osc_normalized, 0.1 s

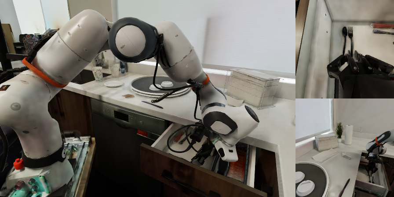R 562 74 -135, -39 32 -87, 62 78 1, 24. Camera 287 -493 432, 11 91 -39, 99 -12 0

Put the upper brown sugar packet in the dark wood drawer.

[-0.003, 0.006, 0.096, 0.000, 0.000, 0.000, 0.46]
